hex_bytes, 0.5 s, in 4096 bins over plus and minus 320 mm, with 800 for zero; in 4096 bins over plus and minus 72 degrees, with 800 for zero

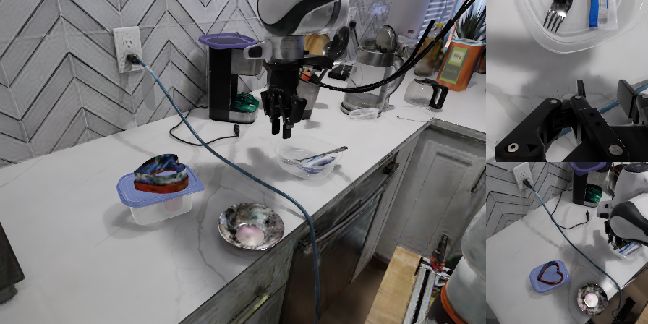R 111 341 692, 7 99 -15, 54 -16 -83, 39. Camera 470, 3 53 85, 100 -5 0

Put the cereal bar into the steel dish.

9557FE8FC7F98037EC6D7
